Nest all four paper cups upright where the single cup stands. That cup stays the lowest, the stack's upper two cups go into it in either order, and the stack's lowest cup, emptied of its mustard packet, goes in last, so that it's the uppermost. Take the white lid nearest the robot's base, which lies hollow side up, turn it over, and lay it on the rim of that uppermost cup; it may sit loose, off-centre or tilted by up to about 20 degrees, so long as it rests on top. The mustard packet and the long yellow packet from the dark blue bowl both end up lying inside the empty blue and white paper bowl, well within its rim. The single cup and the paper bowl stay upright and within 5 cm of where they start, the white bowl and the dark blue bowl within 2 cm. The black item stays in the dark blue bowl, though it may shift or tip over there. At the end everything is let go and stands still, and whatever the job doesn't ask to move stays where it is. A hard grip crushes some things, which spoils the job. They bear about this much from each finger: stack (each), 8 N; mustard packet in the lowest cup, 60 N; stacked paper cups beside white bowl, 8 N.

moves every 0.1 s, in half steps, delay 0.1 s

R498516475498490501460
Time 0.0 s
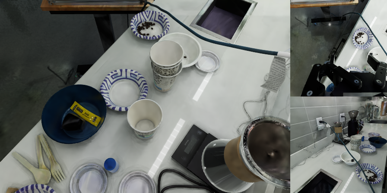C563 R466561385506599516600495492087e440488492

R494534450497482499460
R492548430496474500460
R489556413496468500471
R488556405496466500480
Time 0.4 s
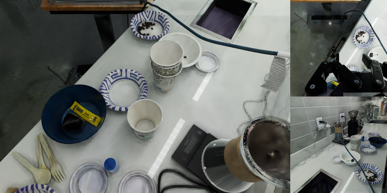C563 R465568378505599515600494504050e441488485

R487552403494466501491
R488550401494466501500
R488548401493466499500
R489546403493466499500
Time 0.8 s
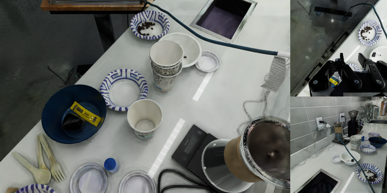C563 R464576367504599513598494517046e441489475

R487546403493466499500
R486546401494464501500
R486546401494464501500
R487548399494466501500
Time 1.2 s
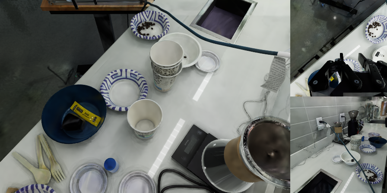C563 R463584355502599512594494533046e442492464

R487550399493466499500
R487550399493466499500
R486550400493466499500
R485550398492464501500
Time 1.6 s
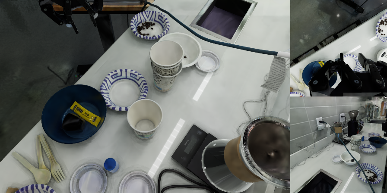C563 R462593342501600509587494549046e442498451

R485548398492466501500
R487548397491466499500
R487550397493466499500
R487550397493466499500
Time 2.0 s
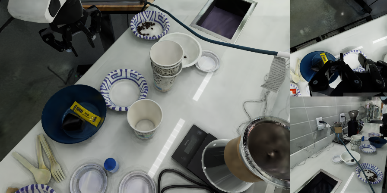C563 R460601330500600507578496563046e442504441

R487550397493464499500
R489550396491464499500
R490548400491466499500
R494534420493476499500
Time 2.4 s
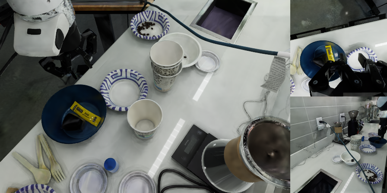C563 R458609319499600504567497574046e442512432

R495528428495478498500
R496520434495480498500
R497516441495480498500
R495514448496484500500
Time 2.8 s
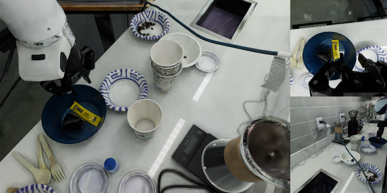C563 R458614311500600502561498579046e442518426

R496512456496486500500
R497510462497488499500
R497508467497488499500
R496506469497488499500
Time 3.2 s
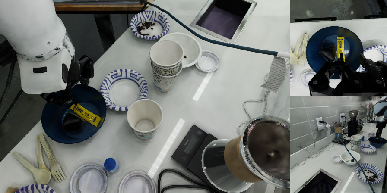C563 R458616308499600501558499582046e442522423

R496506471497488499500
R495504474497490499500
R497502477499492498500
R497498484499494498500
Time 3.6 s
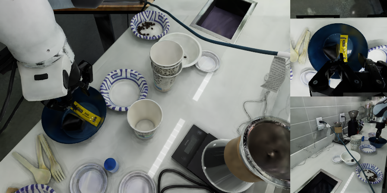C563 R458617305500600501555500583046e442524422

R497496488
R498494490
R499494492
R499494492
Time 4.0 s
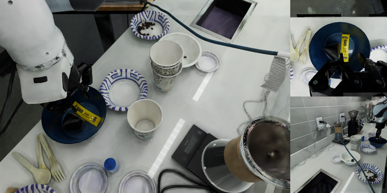C563 R458617304500600500555500584046e442525421

R498496496
R497498499
hold
hold
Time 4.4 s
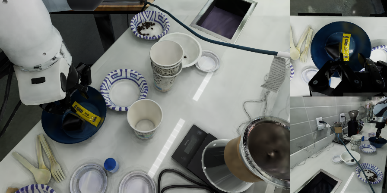C563 R457617304500600500553499584046e442526420

hold
hold
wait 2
R497526499501500502466
R496550495501500502466
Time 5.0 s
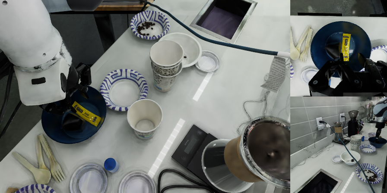C563 R457617304500600501553499585044e442527420

R498550494500500500469
R498556490498500501479
R497552484496500500489
R497538484494500501500
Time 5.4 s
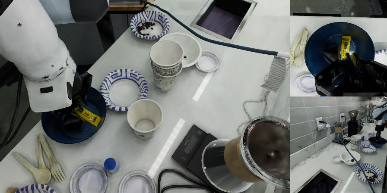C563 R457625305500600503553497585012e442529418

R497534484494500501500
R497530484494500501500
R498522486493500499500
R498514486493500499500
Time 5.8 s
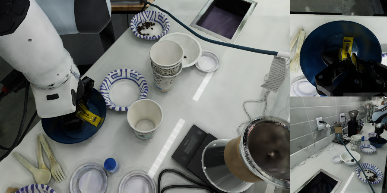C563 R457630304500600503553497585012e442531417

R497508488494502501500
R497504488494502501532
R500502489494500501532
R500502489494500501530
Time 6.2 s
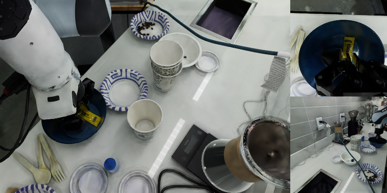C563 R457631304500600502553498585024e441532417

R499502492496500500520
R497504497498500501511
R498504501
R497502503
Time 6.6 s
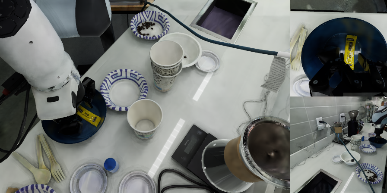C563 R457631302500600501553499585045e441532417

hold
hold
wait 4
R500502500500500500492
R498508496500500500492
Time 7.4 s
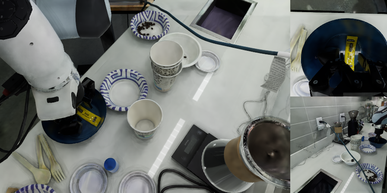C563 R456631302500600501553500585040e442532417

R498514496500500500494
R498518496
R500522496
R500526496
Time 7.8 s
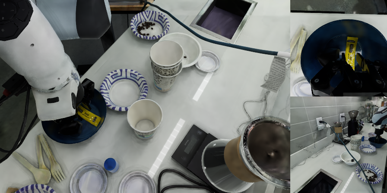C563 R456633303500600501553500585037e442533417

R502522495
R502516495
R502510495
R502506495499500498463
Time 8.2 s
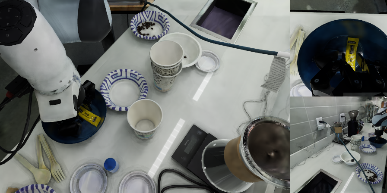C563 R456634303500600501553500585036e442533416

R502506495499500498463
R500506496500500500465
R500504496500500500475
R500504496500500500481
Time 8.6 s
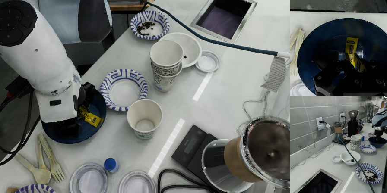C563 R456635303500600501553500585019e442533416

R500502496500500500481
R500502496500500500481
R500502496
R501502497
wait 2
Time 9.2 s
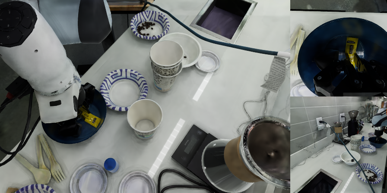C563 R456635302500600500553500585019e442534416

hold
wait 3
R507456506
R513412510
R524378520
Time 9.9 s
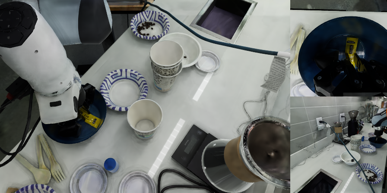C563 R457631301500600499553501585019e442532417

R533356532502496499490
R552378550502488499490
R567412565504480498490
R562448569504478500490
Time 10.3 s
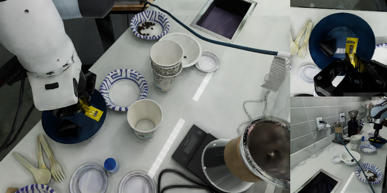C563 R465616303500600498547502588019e444526420

R563480577506476499490
R560494581505474502490
R559498577503474501490
R538492560501480502490
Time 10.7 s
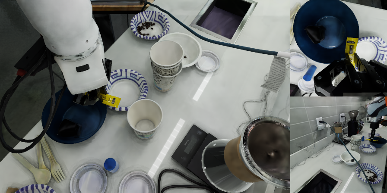C563 R476617311500600501536499593019e447522424

R531498552498488501490
R521502545498492501490
R520506542
R519506540
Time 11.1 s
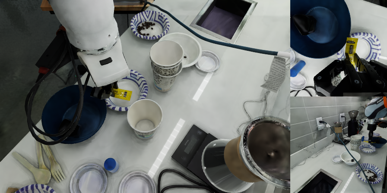C563 R480619315500600501531499595019e448520425

R517502534
R513496531
R513492529
R512490528496500502490
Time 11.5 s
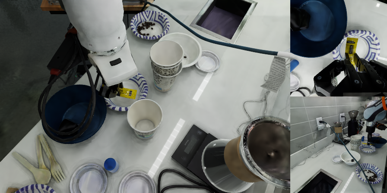C563 R483622317500600502530498595019e449520425

R512490528
R512492528
R507490527
R503486523
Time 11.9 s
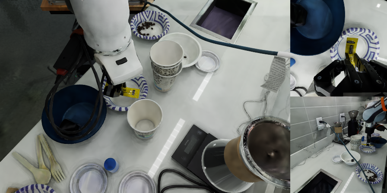C563 R485623318500600501528499596019e449520426

R500482522
R498480520
R498480520
R497480519
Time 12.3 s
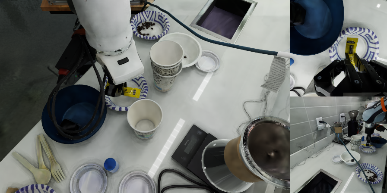C563 R485623318500600501528499596019e449519426

R498484520
R497492519
R497502514
R496506506
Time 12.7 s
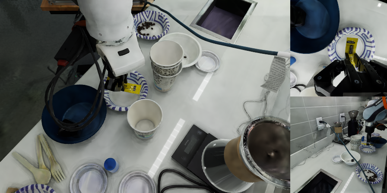C563 R485620320499600500530501595019e449516428

R496508500
R498506496
R502502495
R504500494
